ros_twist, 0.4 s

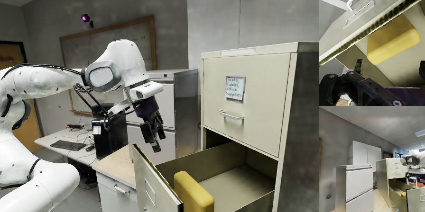R 273 -266 476, 13 -27 -95, 93 38 2, 83. Camera -165 -571 738, 80 55 -24, 56 -83 -5

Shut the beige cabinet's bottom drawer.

twist: {linear: {x: -0.071, y: 0.064, z: -0.004}, angular: {x: -0.02, y: -0.01, z: 0.44}}
gripper: {position: 0.083}
